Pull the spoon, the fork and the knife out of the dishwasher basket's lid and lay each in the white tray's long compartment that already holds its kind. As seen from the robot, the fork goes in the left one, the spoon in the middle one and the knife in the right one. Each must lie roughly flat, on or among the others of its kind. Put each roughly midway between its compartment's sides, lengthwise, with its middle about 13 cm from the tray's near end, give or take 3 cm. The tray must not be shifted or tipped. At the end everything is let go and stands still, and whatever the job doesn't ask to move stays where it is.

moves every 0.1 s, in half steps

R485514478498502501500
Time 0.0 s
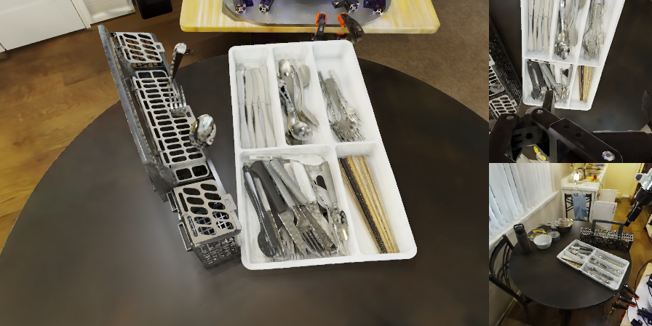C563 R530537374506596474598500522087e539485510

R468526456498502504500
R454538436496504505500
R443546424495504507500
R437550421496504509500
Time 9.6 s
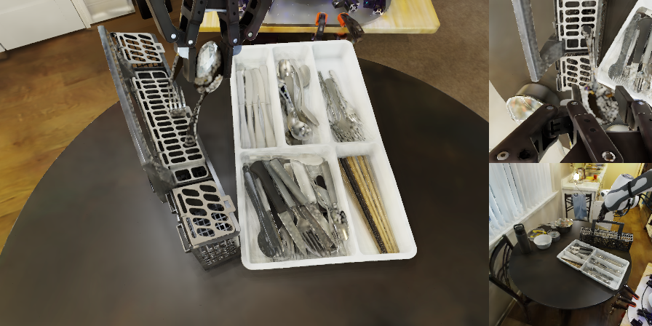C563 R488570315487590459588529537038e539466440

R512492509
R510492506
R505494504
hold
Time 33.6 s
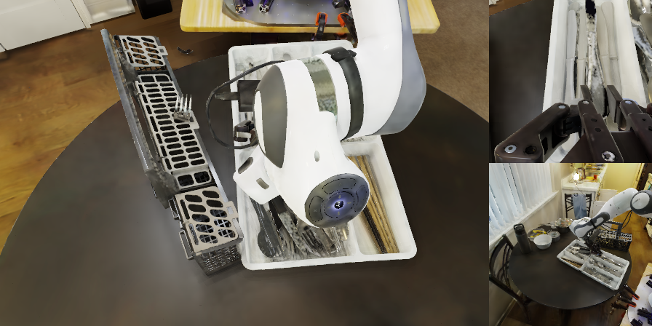C563 R505633343481565574598515512021e510516387

R499496503
R501496502
R502496503
R502496503
R502496503
R502496503
R502496503
R502496503
R502496503
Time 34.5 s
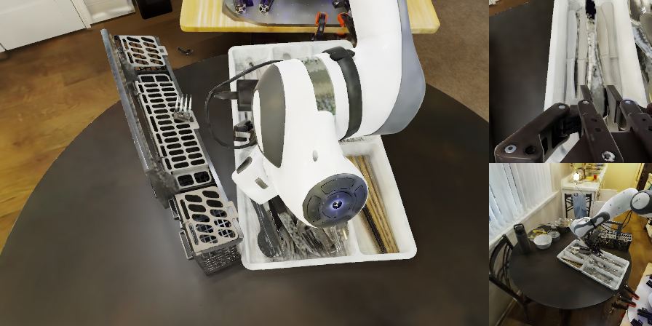C563 R505632343482565574598515511021e510516387

R499498503
hold
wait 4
R501500502500498500514
R500500500500498500511
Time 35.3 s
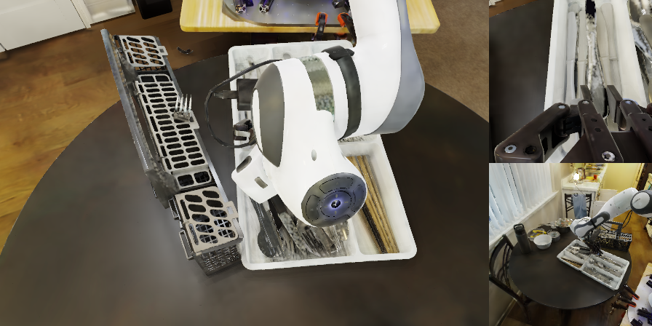C563 R505632344482565574598515511024e510516387

R500498500500498500511
hold
hold
hold
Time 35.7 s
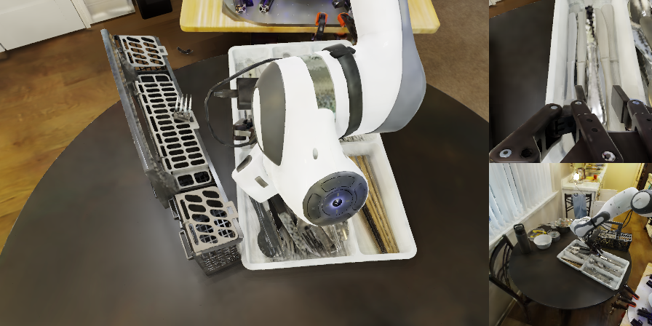C563 R505632344482565574598515511032e510515388

hold
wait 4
R498460497491498500500
R497416495482496501500
R492378493468492500500
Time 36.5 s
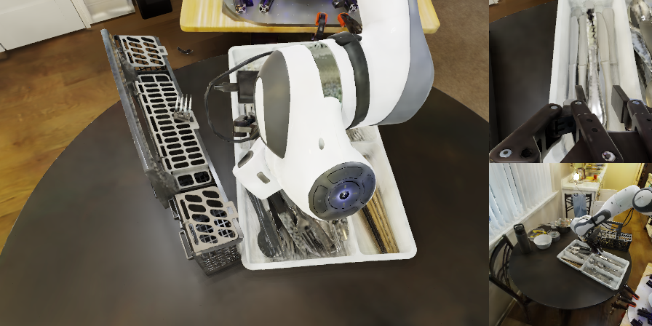C563 R505627343480567572598516512032e510510390

R487356494456490500500
R480356498449488499500
R475364505447488500500
R469382506446486503505
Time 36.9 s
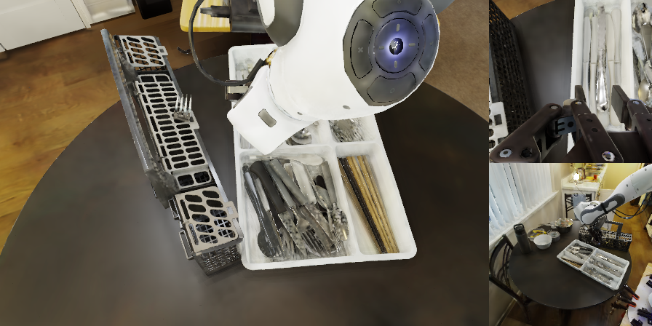C563 R502605338477582552597518514033e514489406

R466396505446486503505
R462412501446486503506
R459420496448486502500
R453436490448486502500
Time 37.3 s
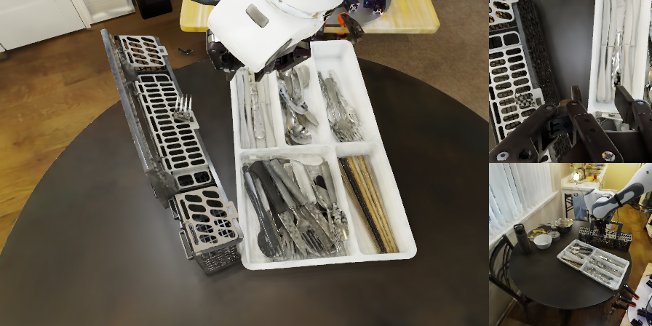C563 R497592337474592528596523515039e524474423

R452446484445486501500
R449462479445486501500
R443474477446486503500
R440490476446488503500
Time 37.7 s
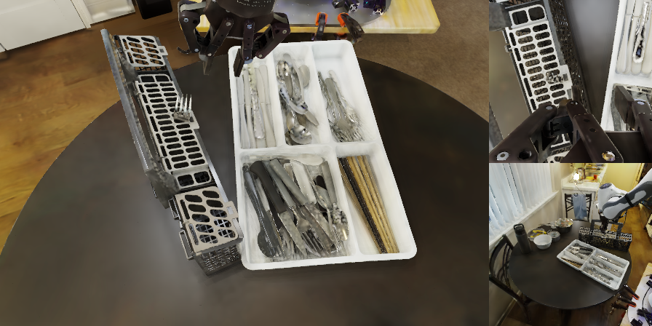C563 R489587333473596501595527515039e533468434

R445502476451488503500
R460504482462490501500
R468510484470492501500
R475508480477494499500
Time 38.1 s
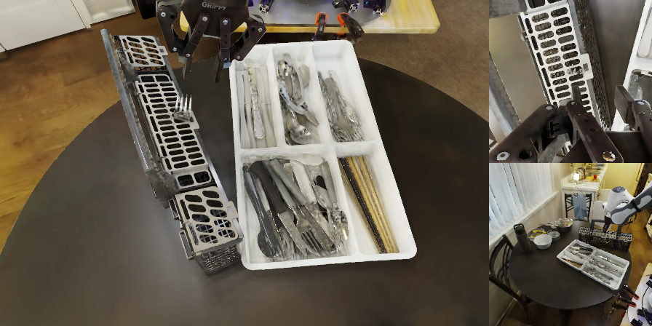C563 R482589332472594483594530514039e534467437

R478508478481496499500
R480508477484496500500
R480510477487494501500
R481512474487494501500
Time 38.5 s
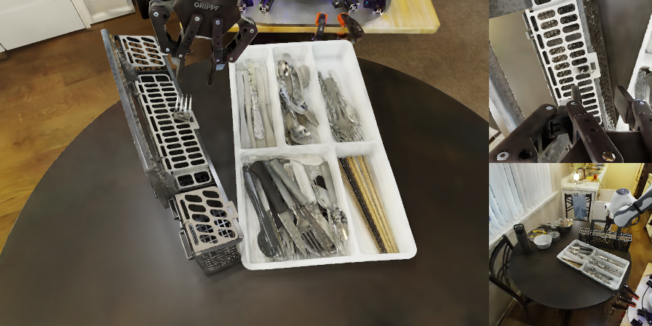C563 R479590332472593477594532513039e533467437

R481514474486496499500
R482516473486496499500
R486514476487498498500
R492510477489500497500
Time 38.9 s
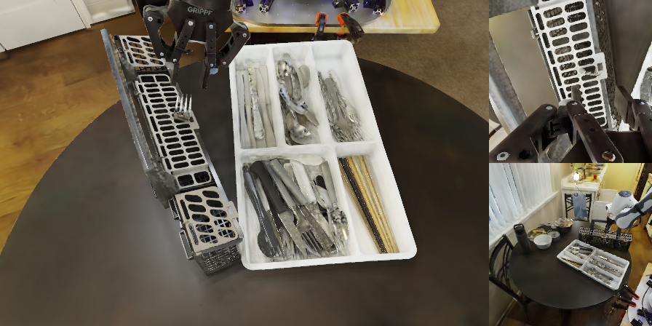C563 R477592331472592473593533514039e530468436

R496504477491500496500
R498500476492500498500
R499500478494500497500
R499500478494500497500
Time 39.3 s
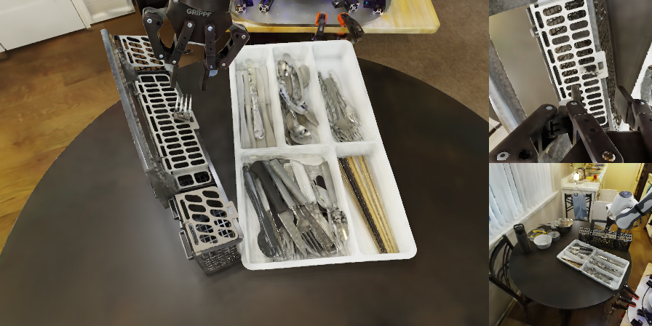C563 R477592331472592472594532514039e529468436

R498500480
R497500483
R498500488
R500500491
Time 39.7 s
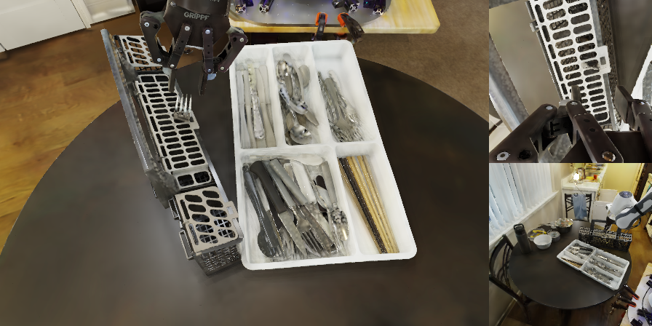C563 R476592329473592470594532513039e528469435

R501500495
hold
hold
hold
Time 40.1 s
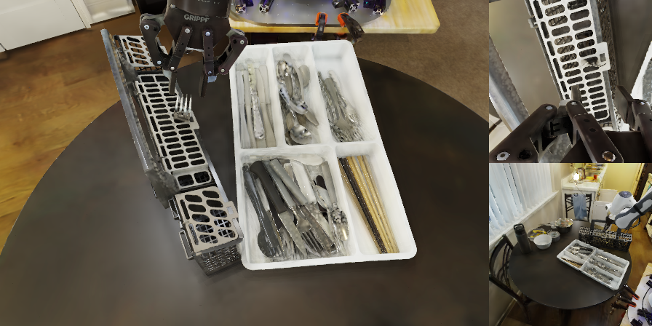C563 R477592328474592470594531513039e527469435

R499498505
R499498505
R500498504
R500498504
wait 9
R500502504
hold
hold
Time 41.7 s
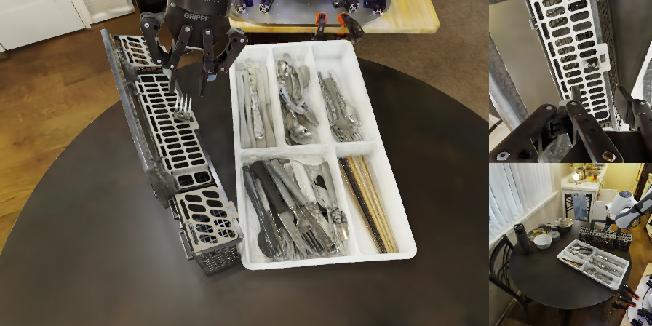C563 R477592328473592470594532513039e528469435

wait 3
R491522500500502500500
R486540499
R485548497499504498500
R487554489497504495500
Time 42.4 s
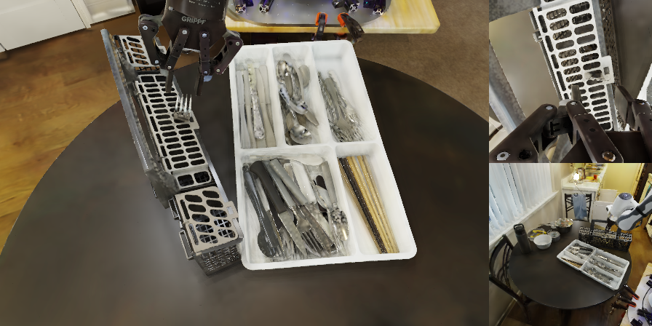C563 R474596331471592472593533513039e526469434

R493552479494502494500
R495546471493502495500
R496540468493500495500
R498532469493500495500
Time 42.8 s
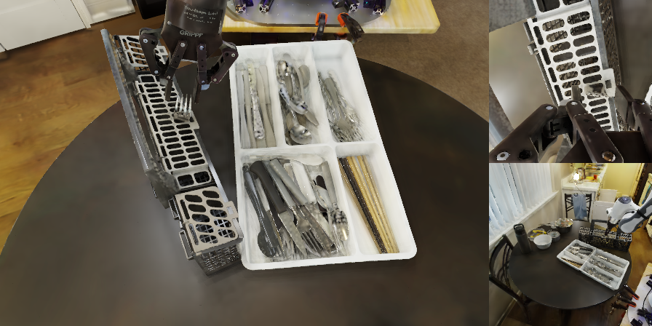C563 R473601332471592473594533513039e521471432

R498530469493500495500
R499528470493500495500
R500528472493500495500
R500528472493500495500
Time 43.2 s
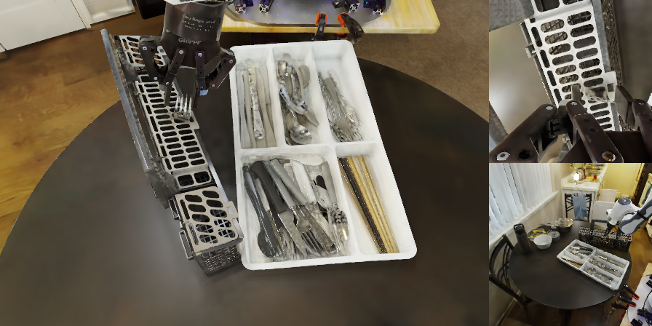C563 R472603331472592472594533513039e519472430

R500526472494500494500
R501522474494500494500
R501518474494500497500
R502514476494500497500
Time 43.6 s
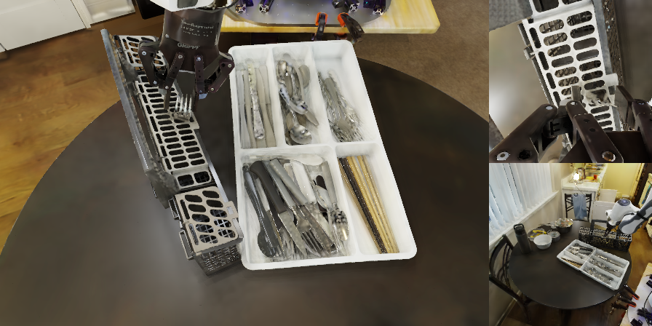C563 R471605331472592472594532513039e518473429

R503512477494500497500
R505512476494500497500
R505512476494500497500
R505512481495500496500
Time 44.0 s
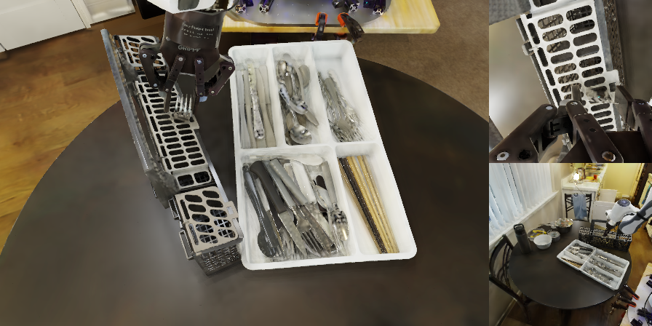C563 R472605329472592471594532512039e517473428

R504510486
R500506493
hold
hold
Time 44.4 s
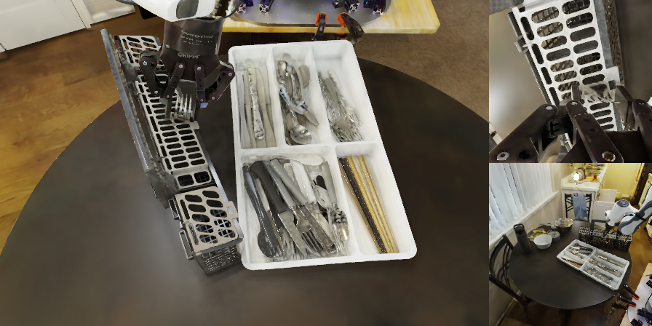C563 R472607327474592470594531512039e515475427

R501496502
R501496502
R501496502
R499496503
R499496503
R499496503
R499496503
R499496503
R500496504
R500498504
R500498504
R502500503
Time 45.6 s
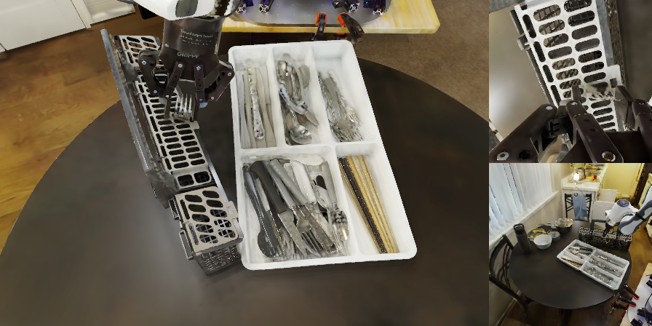C563 R472606327473591470594531512039e515474427

R502500503
R502502503
R502502503
R503502505502500499460
R502502503502500499460
R502500503500500500463
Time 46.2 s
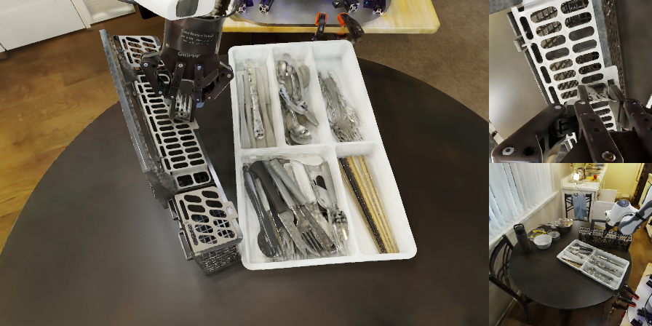C563 R472606327474592470594531511027e515474427

R499500503500500500473
R498500501501500502473
R498500501500500500473
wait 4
R499492503503496501490
R503482505504492502490
R509466504506484503490
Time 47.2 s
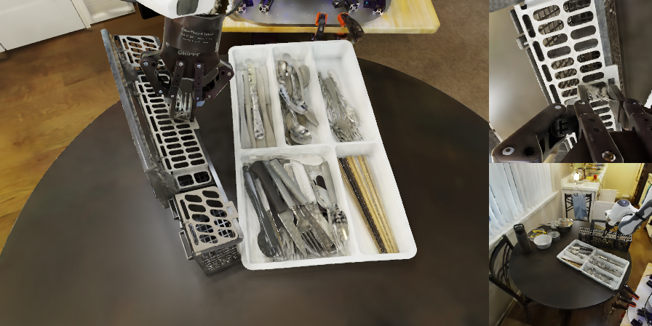C563 R472605327474592470594531514027e516474428

R515454503509478504490
R520444507509474504490
R521440513510472506490
R522440518510472506490
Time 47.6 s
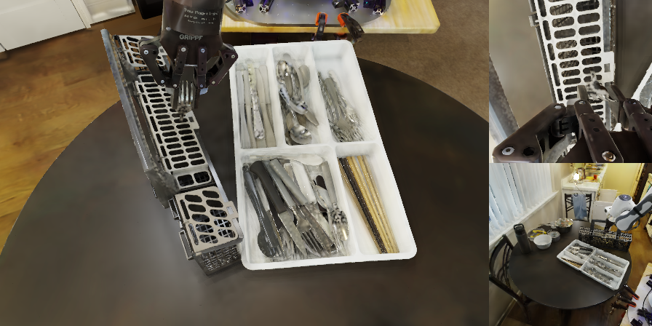C563 R475598327477593470591531527027e522471432

R518440520513472506490
R518440520510480506490
R519438517506486503490
R518438515504494502490
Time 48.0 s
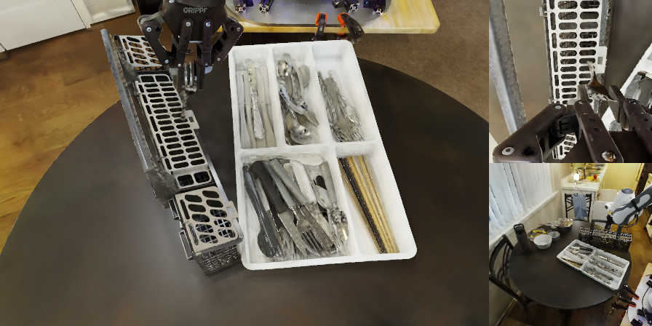C563 R478589329479593471588531537027e531468437

R519436512
R519436512
R521436509
R523436508
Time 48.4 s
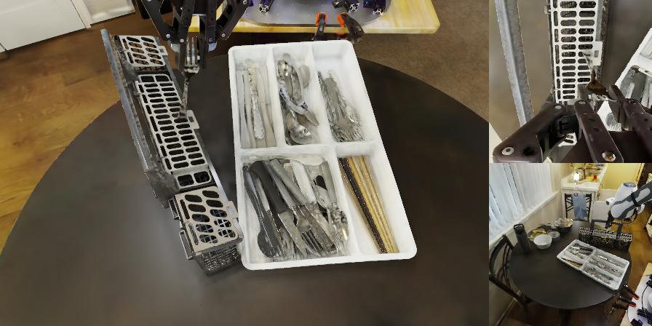C563 R480581331479593471587531538027e541466441

R523434508
R516452507
R509468504
R505486501
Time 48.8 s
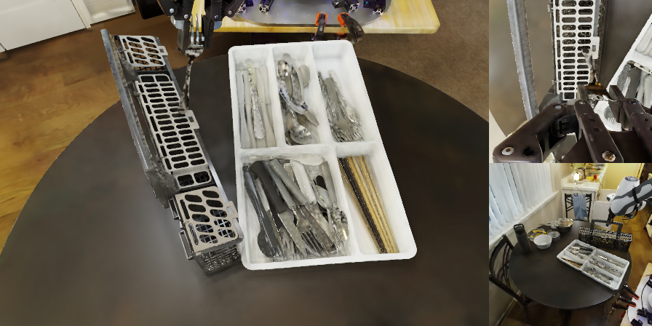C563 R482574333477593472587532538027e547466444

R503496498
R504498495
R503498494
R503496494
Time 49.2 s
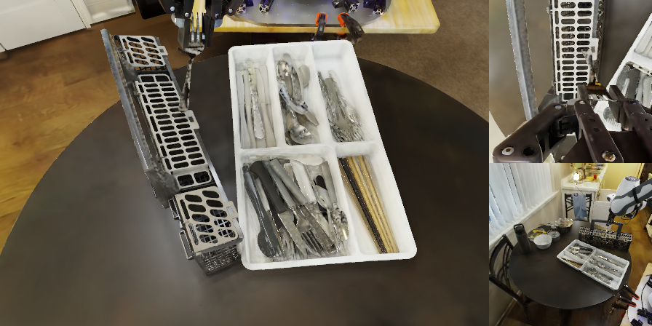C563 R482574333478593472587532538027e548466445

R502496492
R500496493
R500496493
R499498494
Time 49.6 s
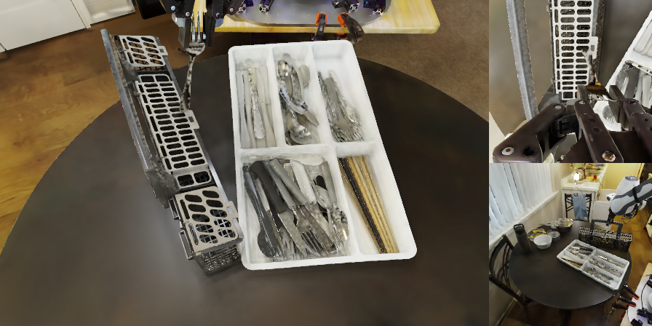C563 R482574333478593472587532538027e548466445

R500500496
R500502496
R501504497
R501504497
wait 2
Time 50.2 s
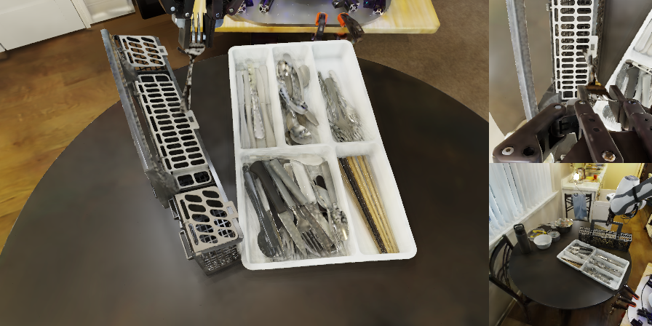C563 R482574332478594472587531538027e548466444

hold
hold
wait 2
R528500505507502500490
R557502511516506500490
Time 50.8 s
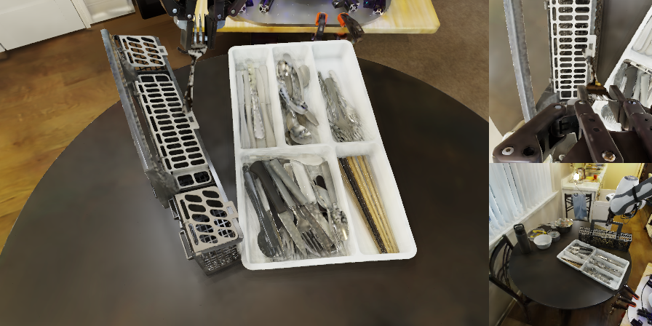C563 R484574332480594473587530539027e548466444

R583502517522510501490
R564496514518510503490
R564494523519512505490
R564498531522514506490
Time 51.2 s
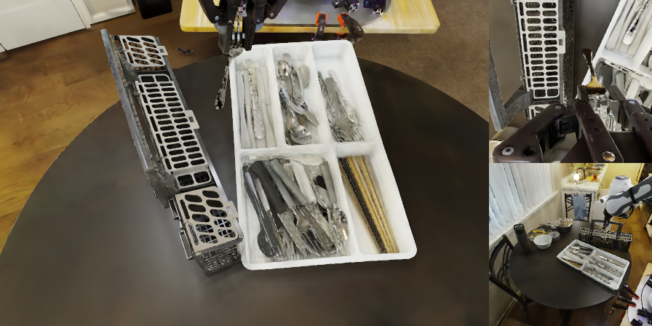C563 R496576333481597483589524539027e550466445

R574502536525516507490
R553500528518514508490
R554502529521514509490
R555506535523516508490
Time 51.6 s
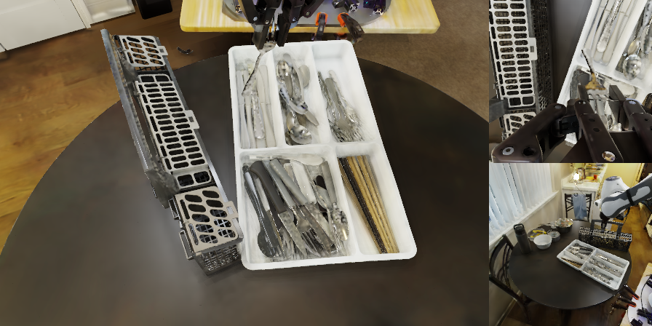C563 R508577337481598495590520538027e553466445

R567510540527516507490
R548506528520512507490
R552512526520514507490
R554520529524516505490
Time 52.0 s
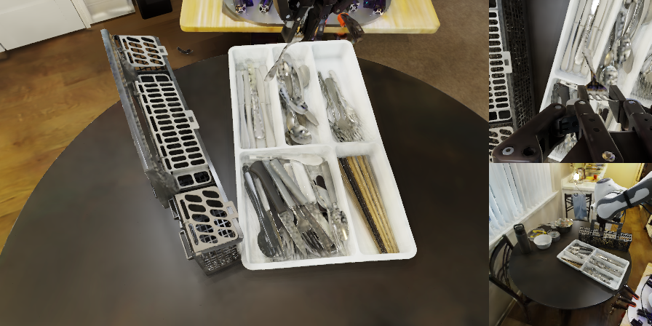C563 R518578342480598508592516535027e554467444

R565530534528516505490
R549524521521512504490
R549528521523514503490
R552534526527516503490
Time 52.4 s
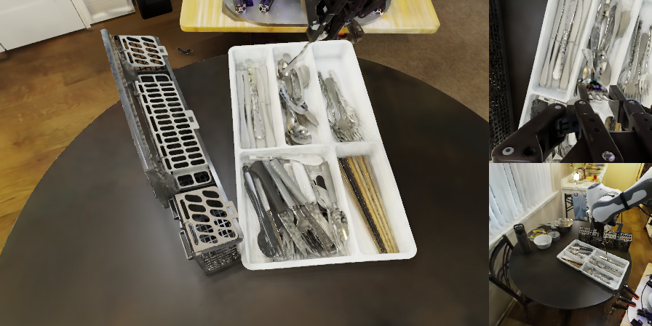C563 R527582347480596521594513532027e550467440

R557540527529518502490
R563550526533518502490
R563558526535520501490
R555556519531518501490
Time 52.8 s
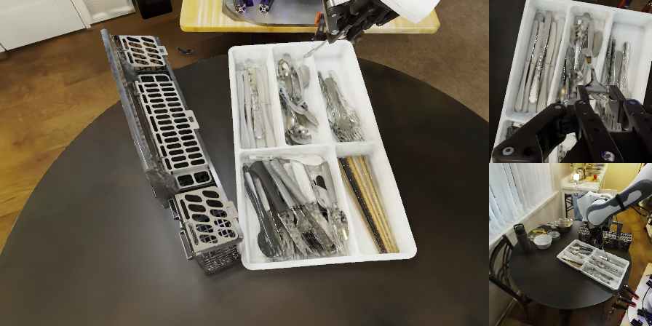C563 R537589352481591538596508528027e538469431

R550566515532520500490
R546572515538522501490
R534562511532518503490
R532574507534518503490
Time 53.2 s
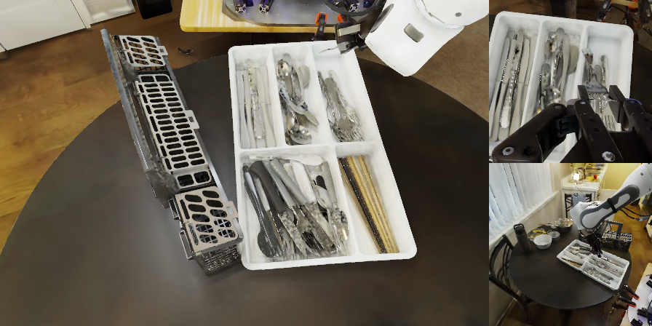C563 R544598356487583554598502521027e525477417

R527580507537520504490
R518566503531516505490
R513574499532518504490
R510578497535518505490
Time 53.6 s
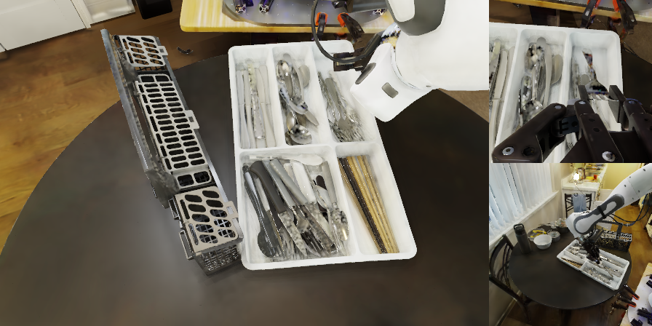C563 R547609359493572569599498513027e518489403

R506564494529516506490
R505572493520510507490
R502574492511506507490
R498554492503502510490
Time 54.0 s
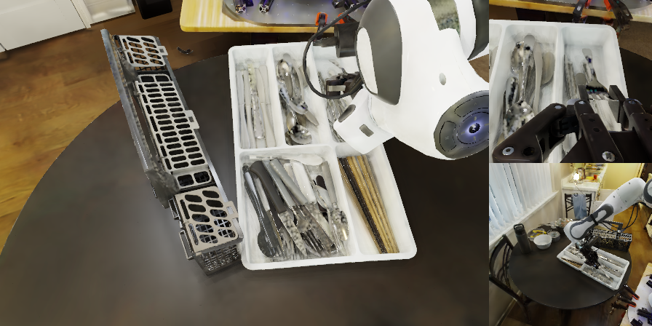C563 R549620359497564577600495508027e515501393

R496546489500502509490
R496542484497500511490
R496532484496500509490
R496534481496500509490
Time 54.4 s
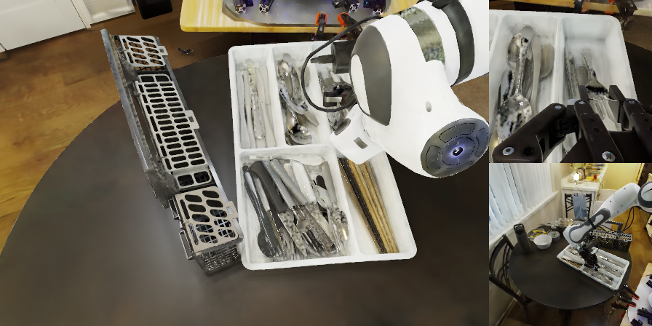C563 R549625359497562578600495508027e515506390

R497534479494502510490
R496534477493502508490
R495528480493502508490
R495530480493500508490
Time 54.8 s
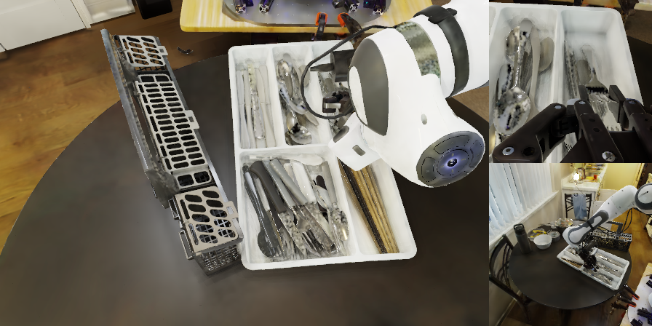C563 R549628358497562578600496508027e516508388

R496532481493500508490
R496534481493500508490
R496534481493500508490
R496536481493500508490
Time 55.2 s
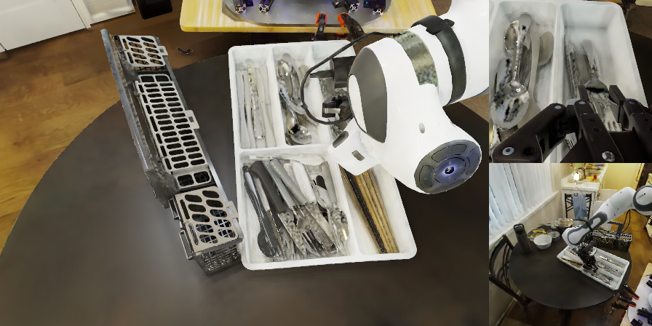C563 R549630357497562578600496508027e516510387

R495532482493500508490
R496526484493500508490
R495522487493500508490
R495518487493500508490
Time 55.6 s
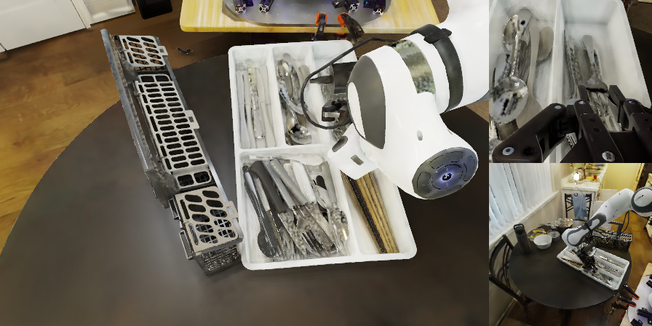C563 R549632356496562579600496508027e517512386

R493516488493500508490
R494514490493500508490
R494512490492500507490
R498510492493500504490
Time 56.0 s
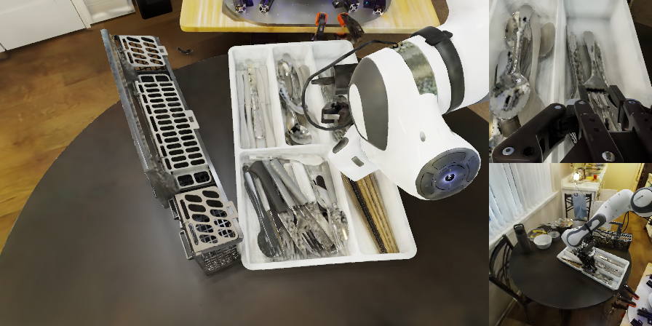C563 R549633355495563577600499508027e517513386

R497506495
hold
hold
hold
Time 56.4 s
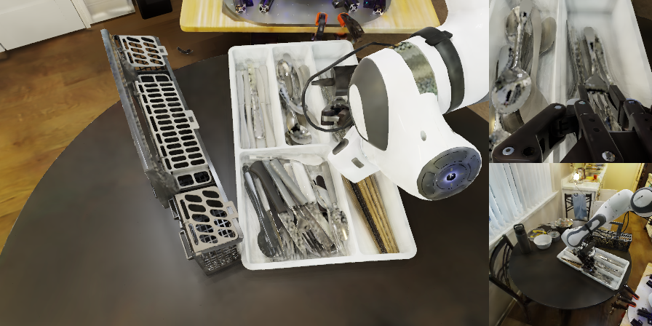C563 R548634354494564576600500508027e517513386

R500498504
R500498504
R500496504500500500514
R500496504500500500512
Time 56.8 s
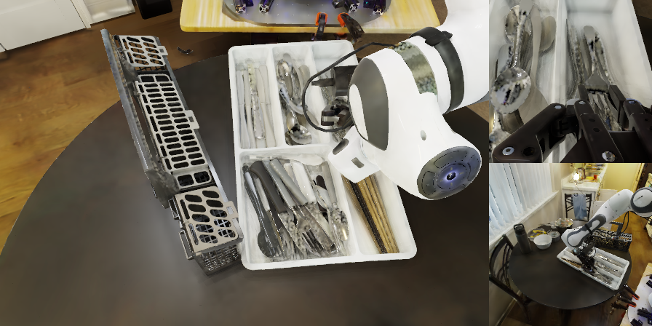C563 R549635354494565576600499508030e517513386

R499496503500500500512
R499492505503500501505
R498492504
R498492504
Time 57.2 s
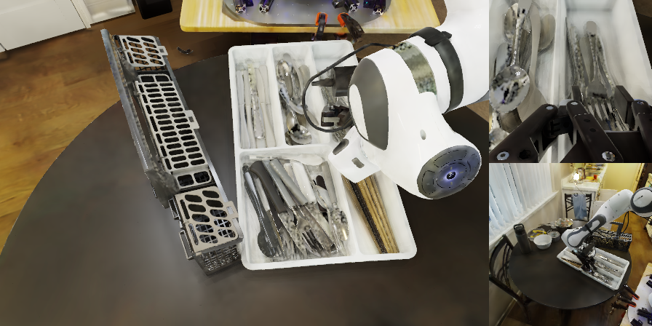C563 R549635354494565576600499508038e517513386

R498492504
R498492504
R498492504
R500492504
R500494504
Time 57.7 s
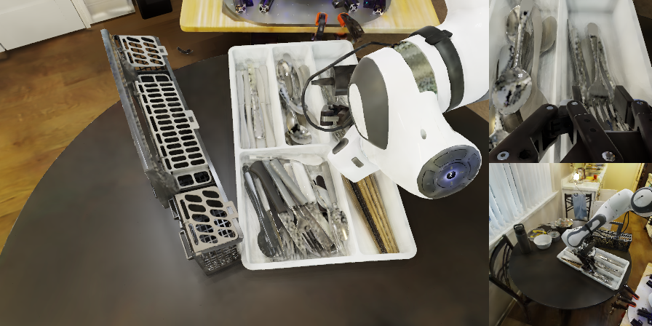C563 R548634354494565576600500508038e517511387

R498450501486500499500
R498408497470502496500
R491368492456502495500
R480346493447500496500
